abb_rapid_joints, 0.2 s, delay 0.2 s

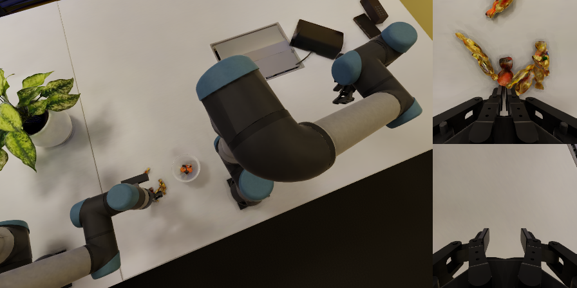R joints -356 -94 114 -110 -90 -140, 177 -843 221, 0 -1 -100, 83 -56 0, 46. L joints -181 -75 128 -144 -90 -89, 112 -31 22, 0 -1 -100, -6 -100 1, 5. Camera -19 -266 941, 26 -11 -96, -39 -92 0
T_ROB_R: MoveAbsJ [-355.6,-94.3,113.9,-109.8,-90.2,-140.1], vmax, fine, tool0;
T_ROB_R: g_MoveTo 45.6;
T_ROB_L: MoveAbsJ [-180.6,-74.8,128.5,-144.1,-90.1,-89.2], vmax, fine, tool0;
T_ROB_L: g_MoveTo 5.2;

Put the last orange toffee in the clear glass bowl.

T_ROB_R: g_MoveTo 45.8;
T_ROB_L: MoveAbsJ [-175.2,-73.0,126.1,-143.3,-90.1,-84.0], vmax, fine, tool0;
T_ROB_L: g_MoveTo 5.3;
